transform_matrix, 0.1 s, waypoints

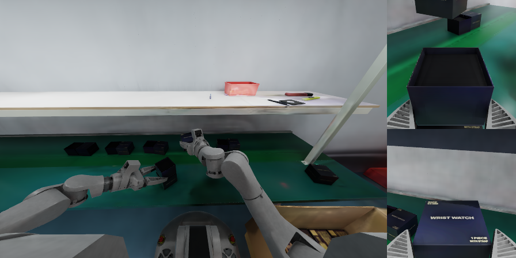R 438 47 230, 88 28 -39, 32 -95 2, 108. L 301 214 100, 58 -64 -50, -74 -67 0, 97. Base. Camera -117 24 636, 87 0 -50, 0 -100 0
right matrix: 0.365 0.316 0.876 0.438 0.142 -0.949 0.283 0.047 0.920 0.021 -0.391 0.230; gripper: 0.108
left matrix: 0.336 -0.740 0.583 0.301 -0.366 -0.673 -0.643 0.214 0.868 0.002 -0.497 0.100; gripper: 0.097
base: 0.000 0.000 0.000

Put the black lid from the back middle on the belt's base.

right matrix: 0.344 0.382 0.858 0.419 0.175 -0.924 0.341 0.067 0.922 0.032 -0.385 0.235; gripper: 0.101
left matrix: 0.335 -0.740 0.583 0.301 -0.366 -0.672 -0.643 0.214 0.868 0.001 -0.496 0.099; gripper: 0.090
base: -0.001 -0.001 0.001
